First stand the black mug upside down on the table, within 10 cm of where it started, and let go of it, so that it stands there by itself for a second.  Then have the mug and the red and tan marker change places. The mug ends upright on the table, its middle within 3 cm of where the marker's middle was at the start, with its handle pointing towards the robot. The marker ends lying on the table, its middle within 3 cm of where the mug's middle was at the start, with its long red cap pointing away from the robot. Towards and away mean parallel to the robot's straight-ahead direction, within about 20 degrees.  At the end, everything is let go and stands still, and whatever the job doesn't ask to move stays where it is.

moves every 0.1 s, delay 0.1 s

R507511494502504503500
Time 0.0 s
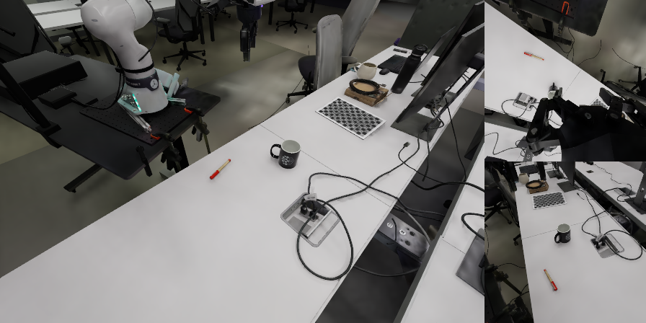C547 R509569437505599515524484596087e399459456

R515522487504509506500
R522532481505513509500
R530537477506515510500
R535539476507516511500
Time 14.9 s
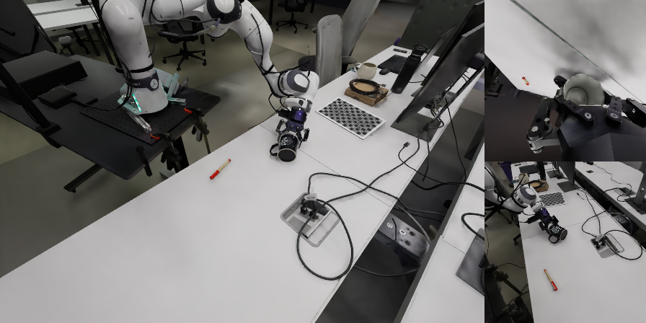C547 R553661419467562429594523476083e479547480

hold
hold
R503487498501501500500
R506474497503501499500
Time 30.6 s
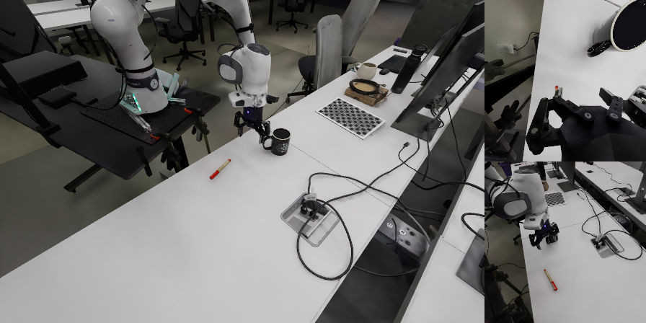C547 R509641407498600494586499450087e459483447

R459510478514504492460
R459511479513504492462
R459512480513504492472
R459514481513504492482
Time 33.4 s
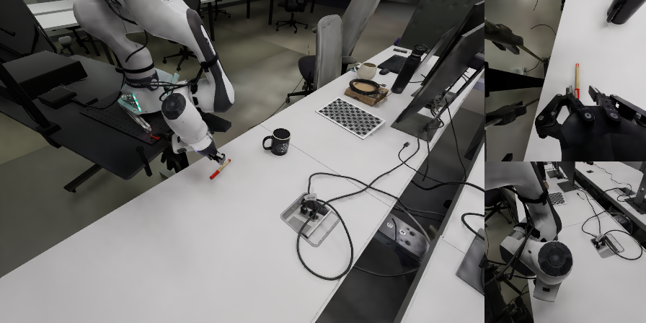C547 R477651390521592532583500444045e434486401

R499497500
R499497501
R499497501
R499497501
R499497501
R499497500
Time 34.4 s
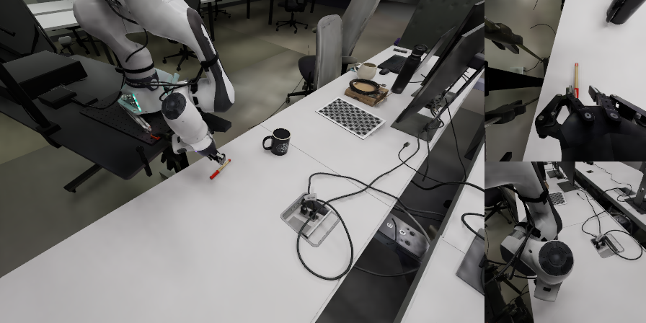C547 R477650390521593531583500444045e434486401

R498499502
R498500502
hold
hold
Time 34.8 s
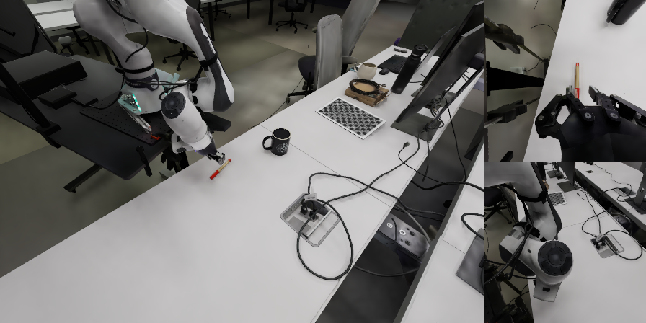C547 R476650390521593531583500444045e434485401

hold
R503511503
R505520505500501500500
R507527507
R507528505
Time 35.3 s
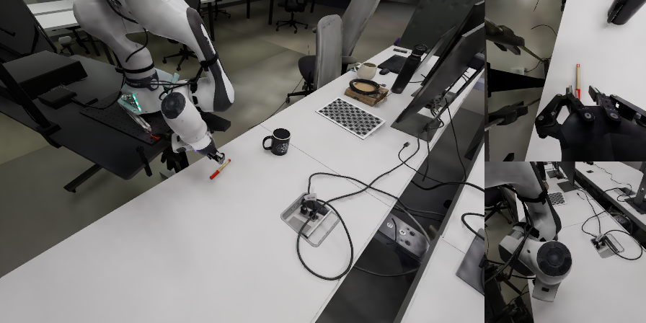C547 R476651392521592532583501444045e435486401

R508530503
R509529500
R510527499
R510525498
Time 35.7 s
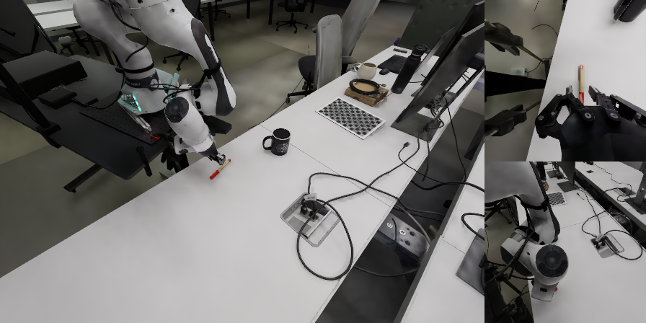C547 R476656394520592532583502444045e436490398

R510523498
R509519497
R509519497
R509519498
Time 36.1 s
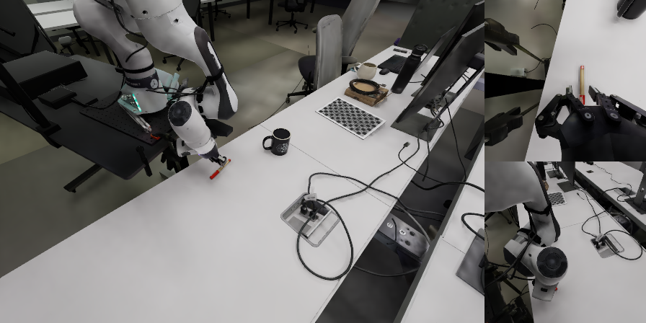C547 R477659395520593532583502444045e437493396

R509519498
R508517497
R507515496
R507513496
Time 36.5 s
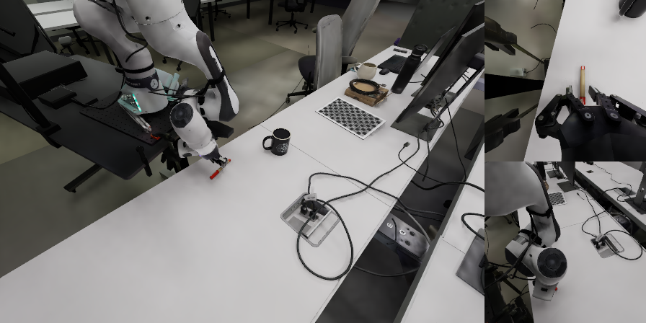C547 R478661395520593532583502444045e438495395

R507512496
R506511496
R505510497
R503508497
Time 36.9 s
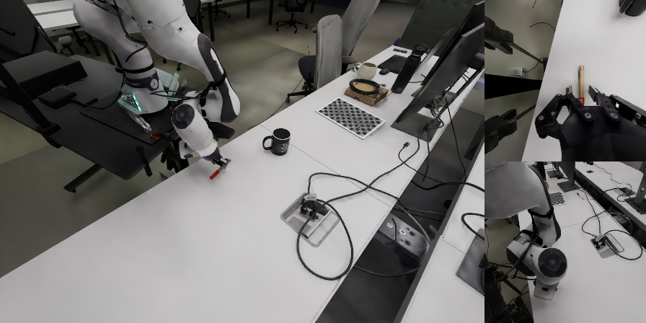C547 R479663395520593531583501444045e438497394

R502505498
R501501498
hold
R500497500
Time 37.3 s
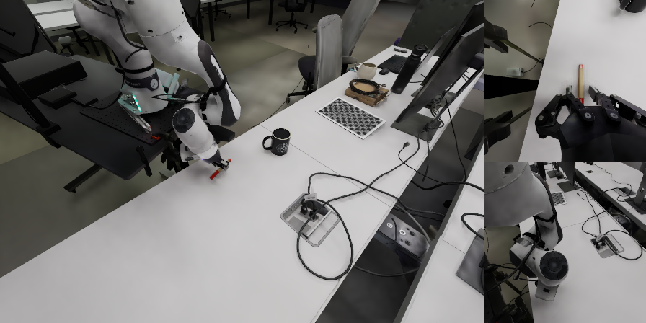C547 R479664394521593531582500443045e438499392

R500497501
R499497501
R499497501
R498497501
R498497501
R498497501
R498497501
R498497501
R498498501
R498498501
R499498501
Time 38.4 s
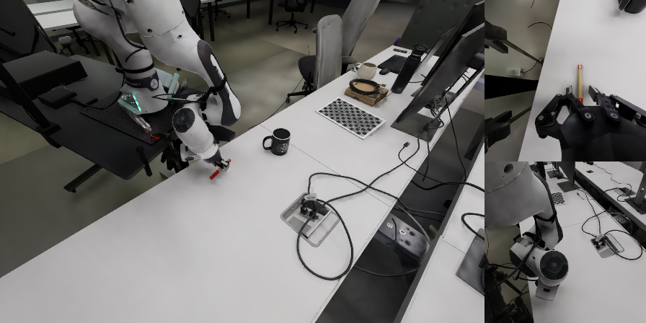C547 R480664394521593531583500443045e438499392

hold
hold
hold
hold
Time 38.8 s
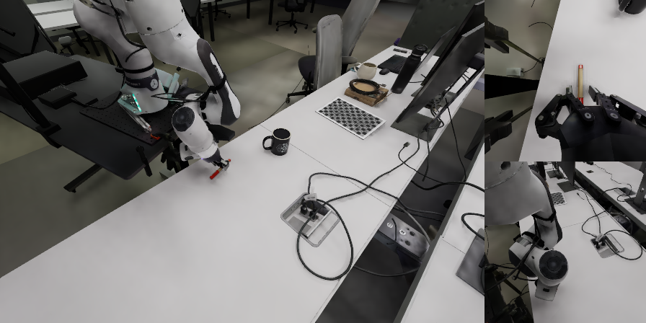C547 R479664394521593531583500444045e438498392

hold
R500501500500501500460
R500501500500501500460
R500501500500501500460
R500501500500500500469
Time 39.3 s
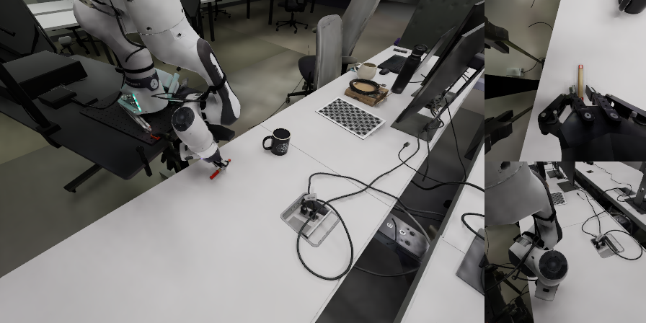C547 R479664394521593531582500443020e438498392

R501501500500500500479
R501501500500500500490
R500503501
R499504501
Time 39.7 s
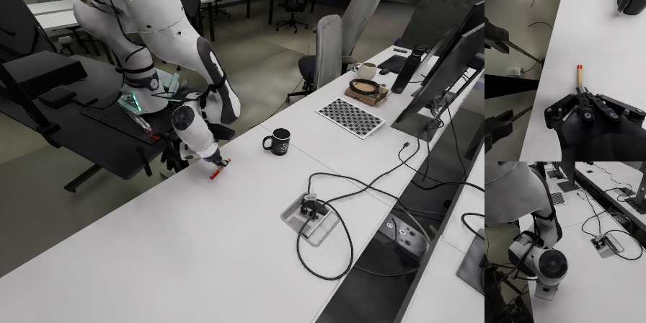C547 R479663394521593531583500444000e438497393

R500504501
R500504500
R500503500
R500503499
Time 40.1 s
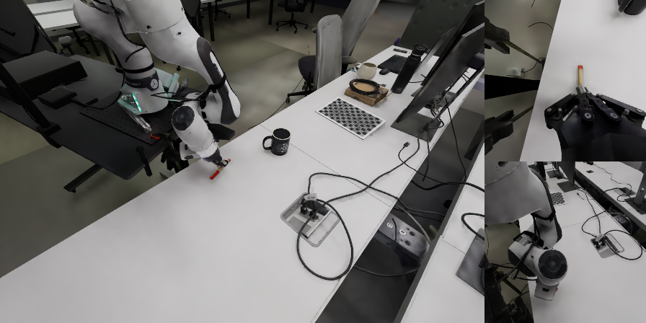C547 R479663394521593531583500444000e438497393

R500503499
R501503499
R509494501500493500500
R518485502500485500500
R528478504500477500500
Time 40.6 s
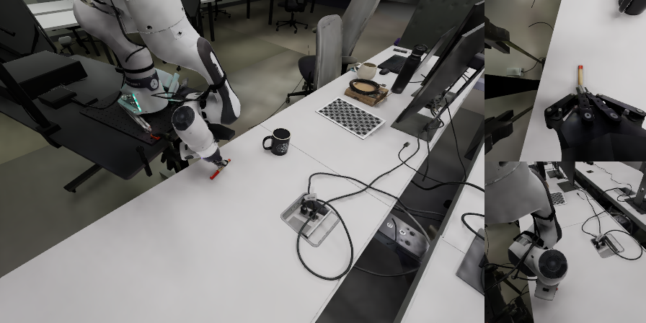C547 R480663395520593532585500447000e440497395

R534472504500473501500
R538472504499472501500
R539475502499472501500
R538481501500473501500
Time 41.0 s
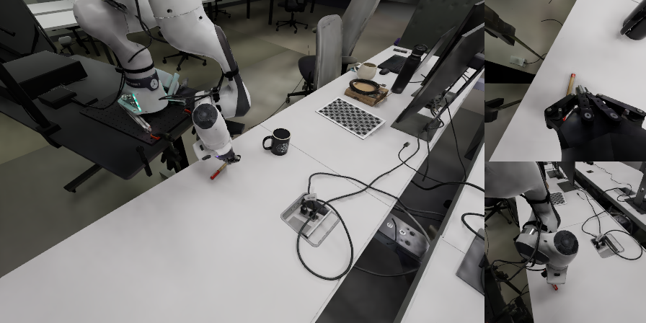C547 R492658397511593536596499472000e448495402

R538487499500473501500
R537490498500473501500
R538494497500473501500
R539498498500472502500
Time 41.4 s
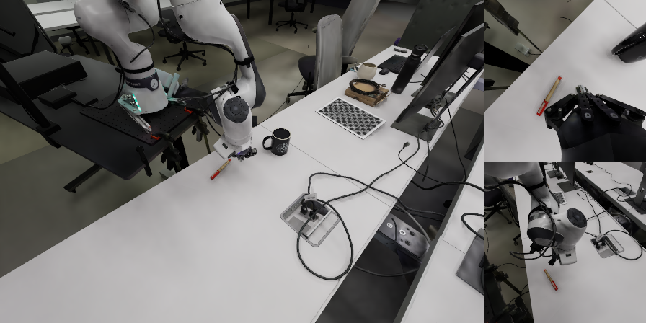C547 R504655398502593537600499499000e454495408

R540500497500472502500
R540502497500472502500
R540502496500471502500
R540502494500471501500
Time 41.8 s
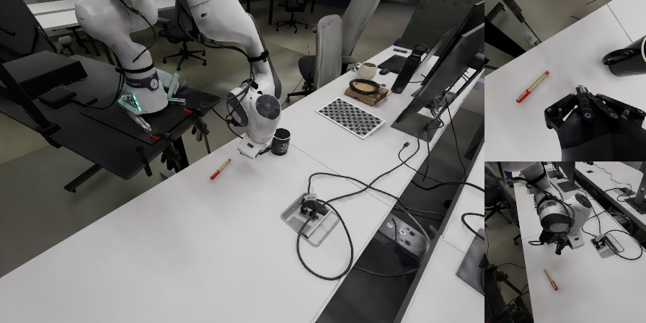C547 R516654399491593536597499525000e460500412

R541501493500470501500
R541501492500470501500
R541501492500470502500
R541501492500470502500
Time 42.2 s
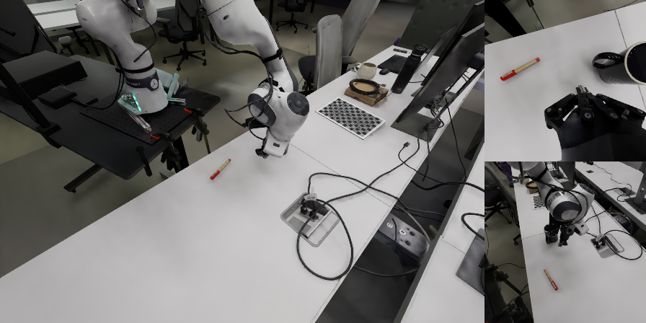C547 R528654400482593533586499550000e466507414

R542502492499470502500
R541504495499470501500
R540507497499470501500
R536510501499472501500
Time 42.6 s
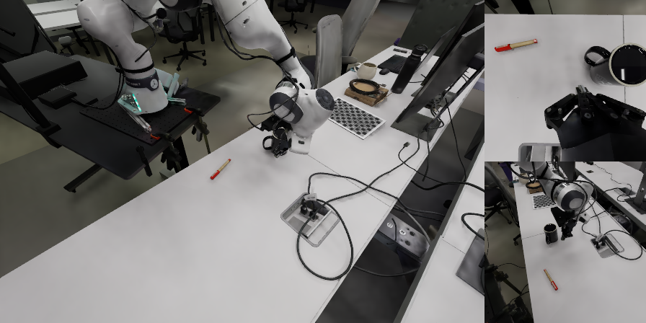C547 R539654401475593528571499570000e471515417

R530511503499475501500
R525510503499479501500
R517506499499485502500
R510506496499490502500
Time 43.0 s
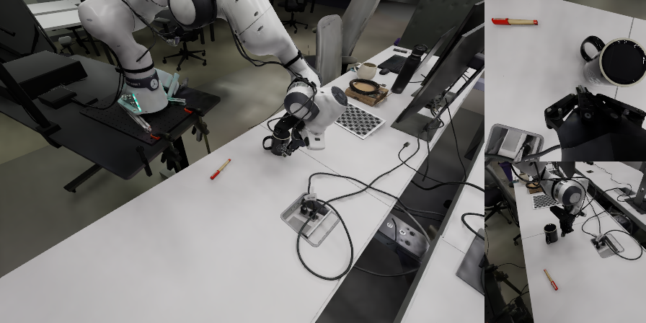C547 R548658406469593521553499585000e476525421

R505506493499494501500
R501505492499496501500
R500504491499496501500
R501504491499496501500
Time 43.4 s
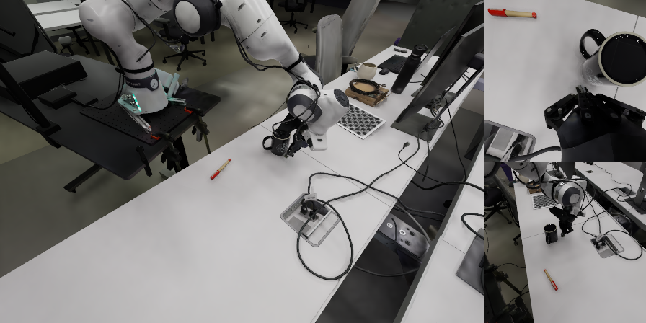C547 R549661407468593520551499586000e477529422

R501503491498497501500
R501503491498497501500
R501503491498497501500
R502502491498497500500
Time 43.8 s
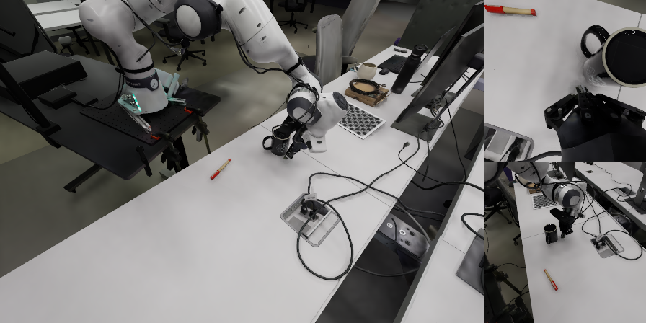C547 R548663406468592520551499586000e477531422

R502502491498497500500
R502500491498497500500
R503499491498497500500
R503498491498497500500
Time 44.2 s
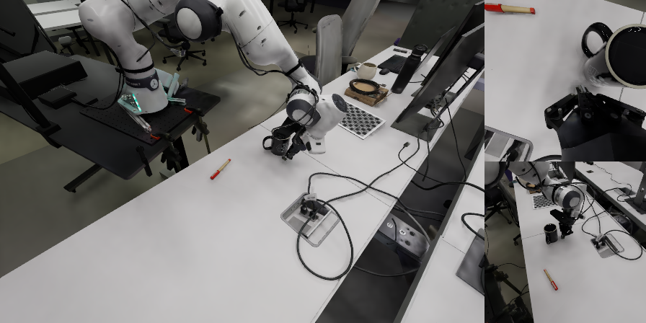C547 R548665406468592521551499586000e477532422

R503497491498497500500
R503497491498497500500
R502497491498497500500
R502497493499497500500
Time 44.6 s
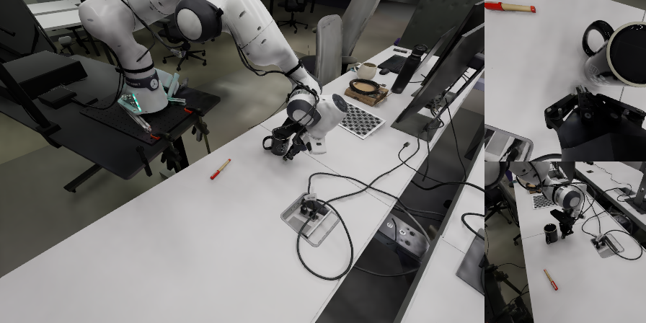C547 R549665405468593519550499587000e477532422

R500498495
R499498497
R498499499
hold
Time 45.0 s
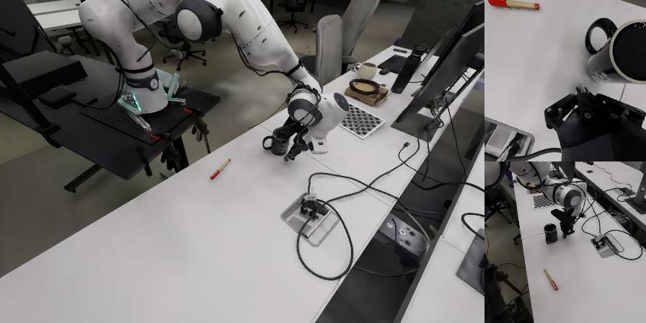C547 R549664404467593518548500588000e477532422

hold
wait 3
R499489496
R497478492
R489470487500509500500
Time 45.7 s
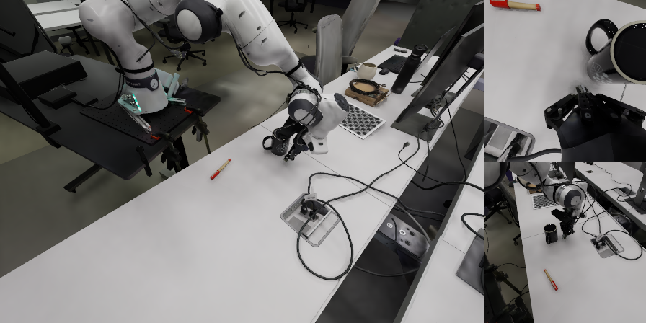C547 R549663403467593518548500588000e477531421

R481465483500517500500
R468467485500525501500
R458471489501529501500
R452478495501531500540
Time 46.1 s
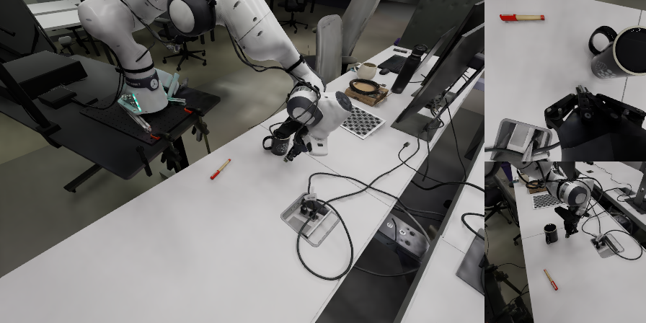C547 R545657396470593523562500579000e474525417

R447483501500532500540
R444486505500533500540
R443487507499533500532
R442486507499533500522
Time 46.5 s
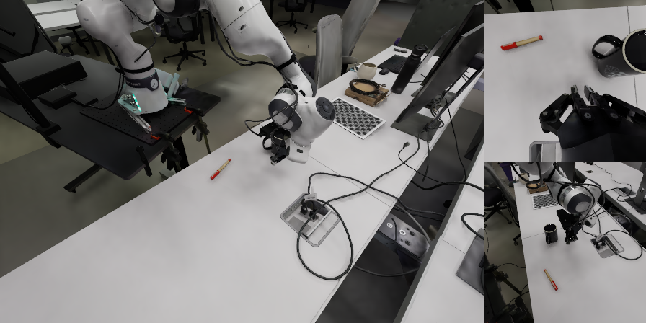C547 R532656393478592532582500557032e468514413

R442485506499533500512
R442484506498533500500
R442484505498533500500
R442484504498533500500
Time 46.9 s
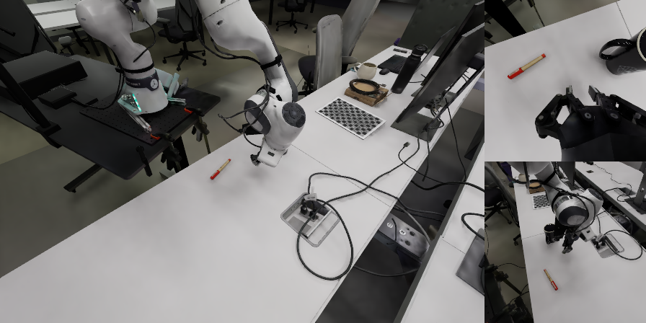C547 R520655392487592537594500534044e463505410

R442484504498533500500
R443484503498533500500
R443484503498533500500
R444484503498533501500
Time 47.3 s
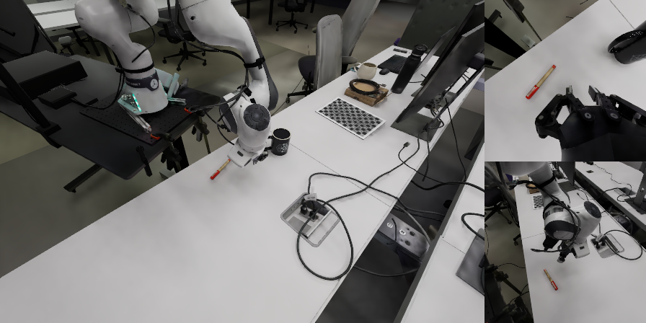C547 R506655391498592539600500505044e456498408

R445484503498533501500
R448484503498531501500
R453484504498528501500
R459485504498524501500
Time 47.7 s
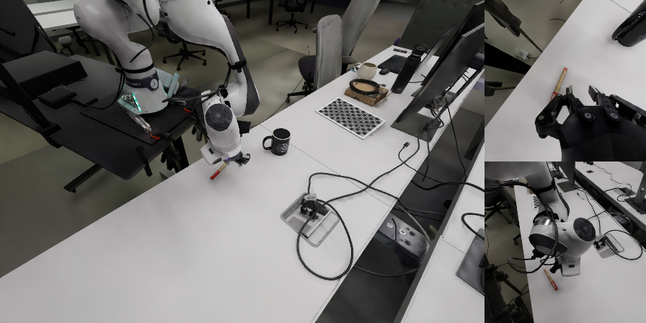C547 R491654389511592537596500473044e448492405

R470486505498516501500
R474487504498513500500
R477487504498512500500
R477488503498512500500
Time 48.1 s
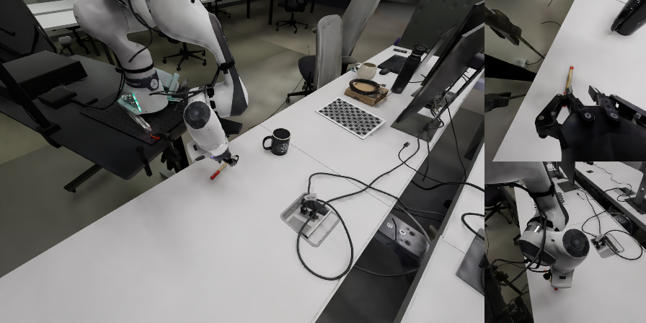C547 R485653389515592536592500460044e443489404

R477489503498511501500
R478489503498509501500
R479490503498509501500
R480490503497509500500
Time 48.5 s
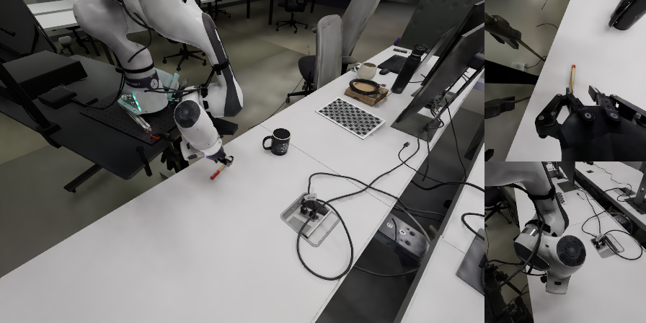C547 R482652389518592535588501453044e441488403

R480490503497508500500
R482490503497506501500
R484490503498505501500
R487490503498504501500
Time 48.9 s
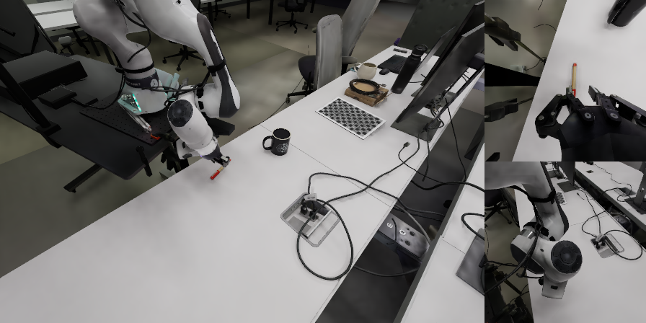C547 R479652389520592534586500449044e440488402

R488490504498503501500
R488490504498503501500
R488490504498503501500
R489491504498503501500
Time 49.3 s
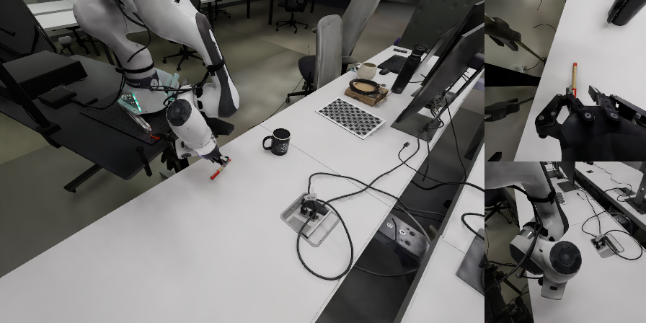C547 R479652388520592534585500448044e439487403

R492493504
R495496503
R498499501
hold
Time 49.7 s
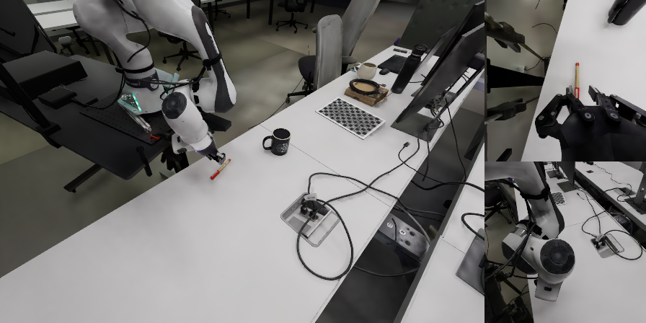C547 R476649390520593532584500446044e438485404

R501503499
R502503499
R502503499
R502503499
R502503499
R502503499
R502503499
R502503499
R502503499
R501503499
R501502499
hold
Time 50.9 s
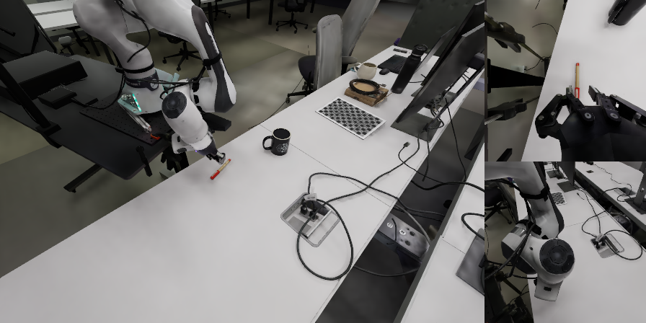C547 R476650390520593532584500446044e438485404

hold
hold
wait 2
R503512503
R505522506500501500500
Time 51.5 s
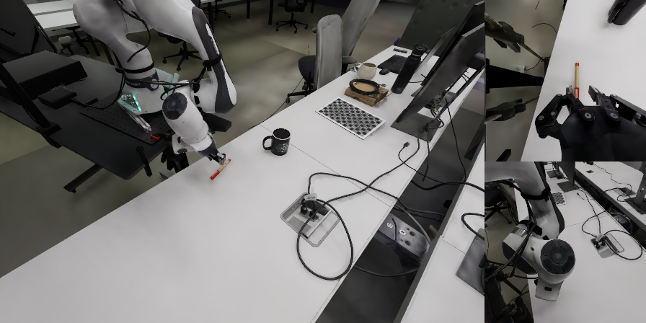C547 R477650389520593532584500446044e438486403

R508529508
R506525506
R506523505
R505520503
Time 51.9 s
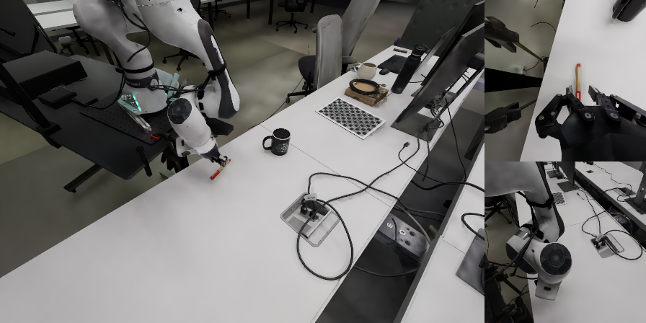C547 R478657392520593532584501446044e441491400

R505517503
R505515503
R504513502
R504511502
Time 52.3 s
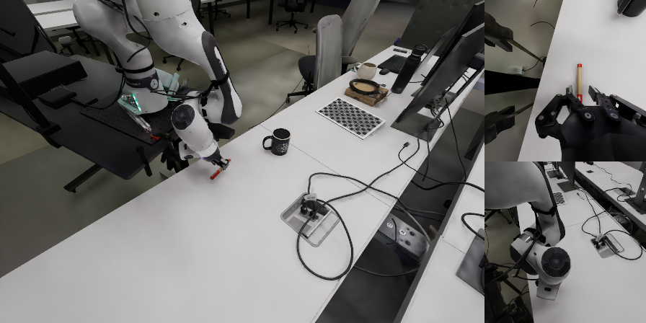C547 R479662393520593532584501446044e442495398

R504510502
R503508502
R503507502
R503507501
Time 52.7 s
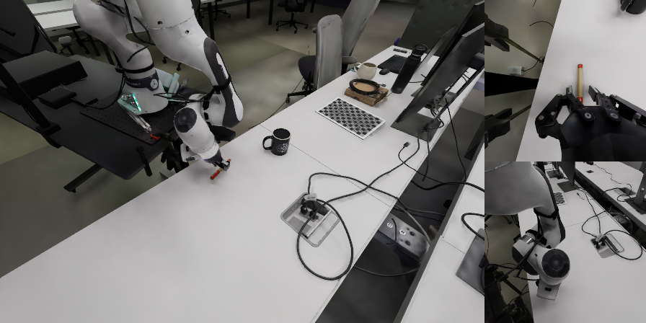C547 R480664394520593532584501446044e443498396

R502505501500501499460
R502503500500501499460
R501501500500501500460
R501500499500500500470
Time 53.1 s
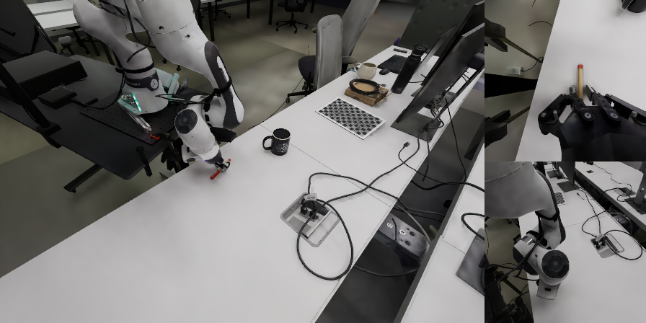C547 R480665394520593532584500445020e443499395

R501500499500500500480
R501500500500500500488
R500500500500500500488
R500500501500500500488
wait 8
R508490501500492500490
R517481503500484500490
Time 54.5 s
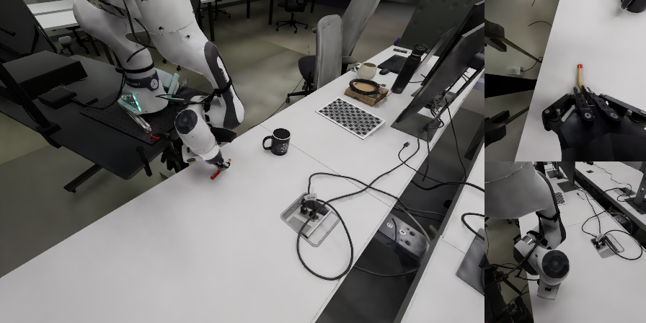C547 R481665394521593531584500445012e443499396

R526475505500477500490
R531469505500475501490
R535471506500474502490
R536475505500474503490
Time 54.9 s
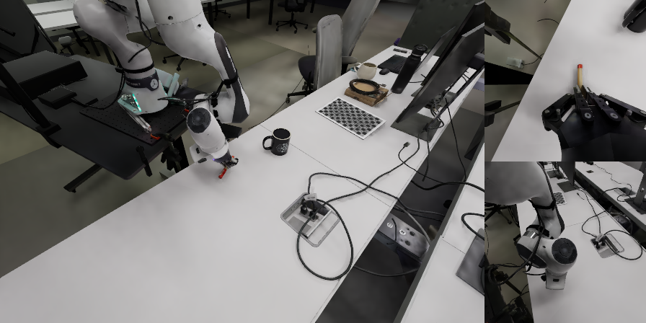C547 R489661395514593535595498467012e448497401

R536482504500474503490
R536488503500474503490
R536492501500474503490
R536495500500473503490
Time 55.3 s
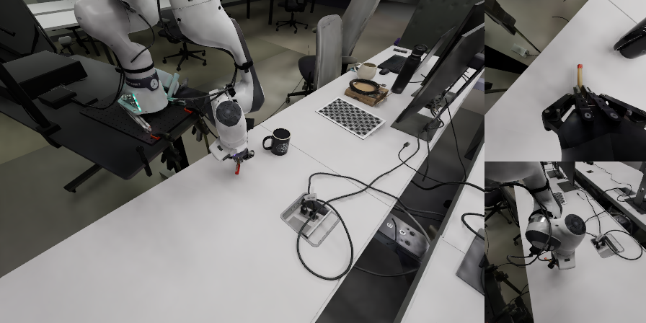C547 R500657397506593537600497491012e454495408

R537499499500473504490
R537501499500473504490
R538502499500473504490
R538503498499473504490
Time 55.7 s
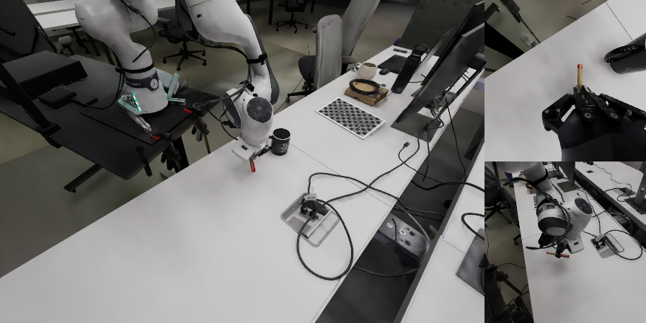C547 R514655398496593537598497520012e460499412

R538503497499472504490
R538503496499471504490
R538502495499471504490
R539502495498471504490
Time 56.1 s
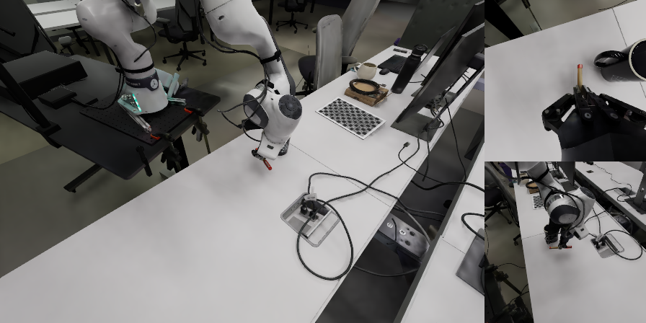C547 R526655399486593535589496545012e466506415

R539502494498471504490
R539503495497471504490
R538505498497471503490
R537508501497471503490
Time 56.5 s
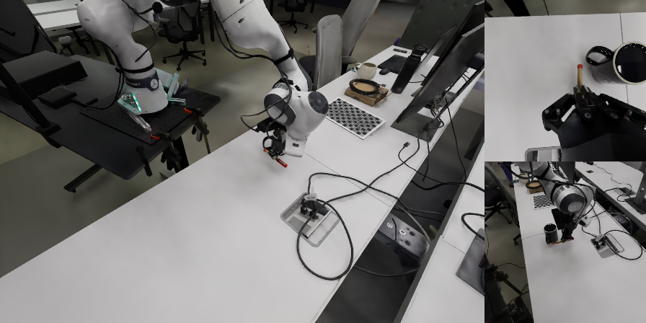C547 R537655400479593530576496565012e470513417

R533510505497472504490
R528512507497475504490
R523511507497478504490
R515508503497485503490
